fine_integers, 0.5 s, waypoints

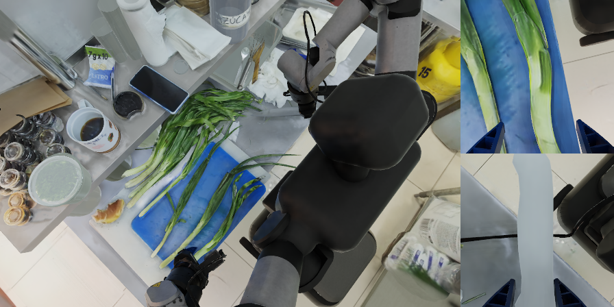R 176 -240 102, -28 -26 -93, -69 72 0, 30. L 131 406 110, 7 -33 -94, -97 19 -14, 56. Camera 126 262 1019, 17 -19 -97, -75 -66 0
17641,-23959,10160,10313,-25758,1959,3001,13083,40639,11019,18425,-23002,4564,5552

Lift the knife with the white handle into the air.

17088,-16986,11903,3420,-27810,733,17,13075,40636,11014,18429,-22998,4581,5604
